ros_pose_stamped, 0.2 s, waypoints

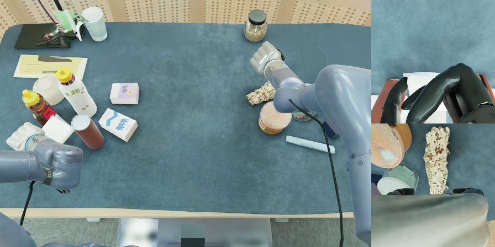R 580 -223 107, 4 -39 -92, 82 54 -19, 65, tips -16 84 130, -24 138 143, -35 75 101, -46 77 80, -64 76 77. L 331 450 62, 30 -15 -94, 45 89 0, 80, tips 5 76 139, 15 146 146, 28 73 101, 37 82 77, 52 86 66. Camera 16 -3 872, 44 5 -90, 6 -100 -2
right_pose: {position: {x: 0.5799, y: -0.2225, z: 0.1073}, orientation: {x: 0.452, y: 0.869, z: -0.168, w: 0.111}}
right_gripper: {position: 0.0647}
right_thumb: {thumb_x: -0.0158, thumb_y: 0.0840, thumb_z: 0.1304}
right_index: {index_x: -0.0242, index_y: 0.1385, index_z: 0.1431}
right_middle: {middle_x: -0.0349, middle_y: 0.0746, middle_z: 0.1011}
right_ring: {ring_x: -0.0461, ring_y: 0.0769, ring_z: 0.0804}
right_little: {little_x: -0.0639, little_y: 0.0759, little_z: 0.0772}
left_pose: {position: {x: 0.3313, y: 0.4501, z: 0.0618}, orientation: {x: 0.227, y: 0.959, z: -0.040, w: 0.168}}
left_gripper: {position: 0.0804}
left_thumb: {thumb_x: 0.0051, thumb_y: 0.0760, thumb_z: 0.1387}
left_index: {index_x: 0.0154, index_y: 0.1464, index_z: 0.1462}
left_middle: {middle_x: 0.0285, middle_y: 0.0727, middle_z: 0.1006}
left_ring: {ring_x: 0.0372, ring_y: 0.0821, ring_z: 0.0772}
left_little: {little_x: 0.0522, little_y: 0.0858, little_z: 0.0663}

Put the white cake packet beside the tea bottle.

right_pose: {position: {x: 0.5798, y: -0.2225, z: 0.1071}, orientation: {x: 0.452, y: 0.869, z: -0.168, w: 0.111}}
right_gripper: {position: 0.0697}
right_thumb: {thumb_x: -0.0157, thumb_y: 0.0848, thumb_z: 0.1297}
right_index: {index_x: -0.0243, index_y: 0.1383, index_z: 0.1431}
left_pose: {position: {x: 0.3305, y: 0.4483, z: 0.0434}, orientation: {x: 0.226, y: 0.959, z: -0.042, w: 0.166}}
left_gripper: {position: 0.0359}
left_thumb: {thumb_x: 0.0051, thumb_y: 0.0758, thumb_z: 0.1389}
left_middle: {middle_x: 0.0284, middle_y: 0.0727, middle_z: 0.1005}
